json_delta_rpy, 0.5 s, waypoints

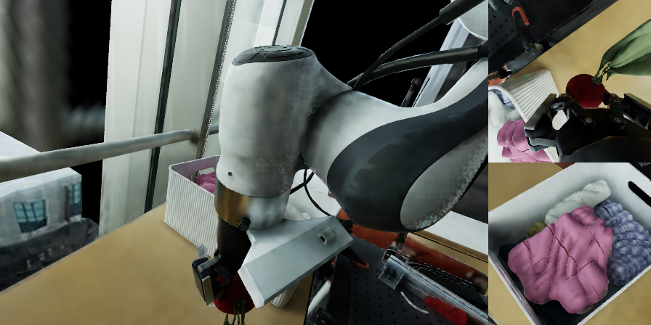R 483 242 95, -4 -21 -98, 38 90 -21, 63. Camera 400 523 405, 39 -86 -33, -84 -48 25

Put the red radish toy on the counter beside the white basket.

{"arm": {"position": {"x": 7.1, "y": 7.1, "z": -43.9}, "rotation": {"roll": 0.4, "pitch": -0.2, "yaw": -0.7}, "grip": 0.26}}
